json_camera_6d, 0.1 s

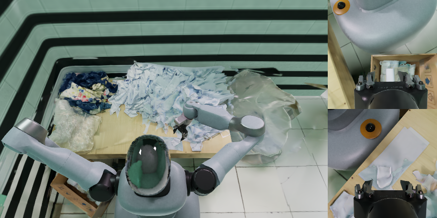R 95 194 1348, -20 66 73, -63 -66 42, 69. L -457 407 1229, 36 55 75, -45 81 -38, 58. Camera 1306, 0 -54 -84
{"right": {"position": [0.095, 0.194, 1.348], "rotation": [-0.752, 0.371, -0.545, -0.628, -0.655, 0.420], "gripper": 0.069}, "left": {"position": [-0.457, 0.407, 1.229], "rotation": [0.820, 0.200, -0.537, -0.447, 0.809, -0.381], "gripper": 0.058}}

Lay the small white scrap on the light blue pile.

{"right": {"position": [0.094, 0.199, 1.352], "rotation": [-0.752, 0.368, -0.546, -0.627, -0.654, 0.424], "gripper": 0.068}, "left": {"position": [-0.457, 0.407, 1.229], "rotation": [0.820, 0.201, -0.536, -0.448, 0.809, -0.381], "gripper": 0.058}}
